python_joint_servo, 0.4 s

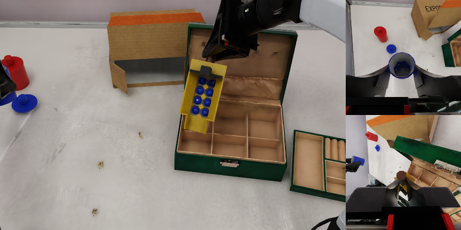R joints 21 95 86 -38 -21 23, 370 -80 214, 46 57 -68, 25 -82 -52, 18. L joints 21 61 45 -22 33 12, 305 341 180, 83 -24 -50, -18 -97 17, 60. Camera -246 -5 699, 67 0 -74, 1 -100 1
right.servo_j([0.363, 1.663, 1.496, -0.657, -0.375, 0.405])
right.gripper.move(0.018)
left.servo_j([0.368, 1.057, 0.780, -0.379, 0.581, 0.201])
left.gripper.move(0.060)

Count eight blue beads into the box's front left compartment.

right.gripper.move(0.005)
left.servo_j([0.455, 1.231, 0.717, 0.022, 0.641, 0.135])
left.gripper.move(0.048)
